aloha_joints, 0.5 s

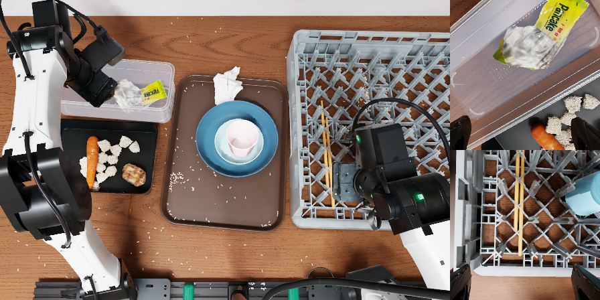R joints 15 59 58 -67 9 11, 220 -222 208, 40 -6 -91, 0 -100 7, 69. L joints 10 114 104 -65 8 50, 440 310 173, 27 -7 -96, -64 -76 -12, 69. Camera 16 29 913, 34 0 -94, 0 -100 0
[0.178, 1.991, 1.817, -1.142, 0.143, 0.870, 0.71, 0.269, 1.025, 1.010, -1.163, 0.157, 0.195, 0.71]

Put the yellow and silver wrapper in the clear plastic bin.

[0.174, 1.939, 1.788, -1.126, 0.118, 0.849, 0.72, 0.269, 1.025, 1.010, -1.163, 0.157, 0.195, 0.71]
